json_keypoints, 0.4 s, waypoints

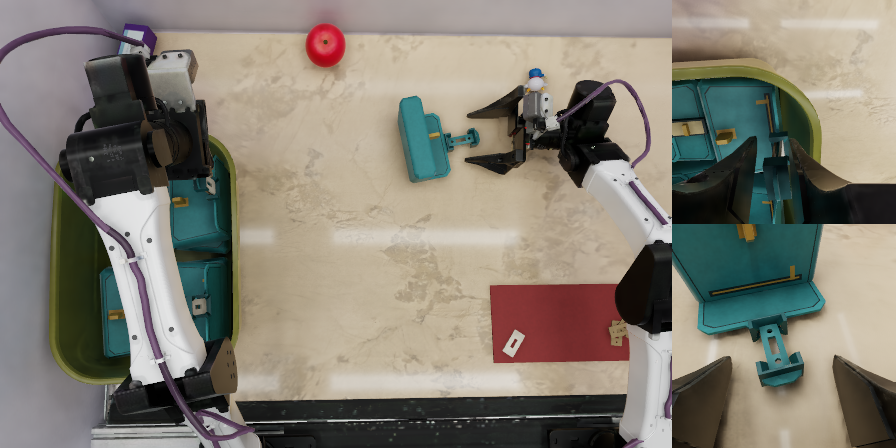R 573 -100 20, 8 99 -12, 100 -9 -1, 86. L 483 373 197, 38 -11 -92, 1 -99 12, 22. Camera 307 199 870, 12 -4 -99, -1 -100 4
{"right": {"points": [562.6, -219.0, 34.4, 520.1, -95.8, 20.5, 625.3, -104.8, 19.6]}, "left": {"points": [437.3, 385.7, 307.3, 483.1, 352.1, 199.5, 482.7, 393.6, 194.5]}}

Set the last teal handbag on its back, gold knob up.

{"right": {"points": [563.8, -219.0, 35.2, 521.3, -95.8, 20.9, 626.7, -104.7, 21.3]}, "left": {"points": [437.4, 386.5, 309.2, 484.8, 352.6, 202.2, 484.8, 394.1, 197.2]}}
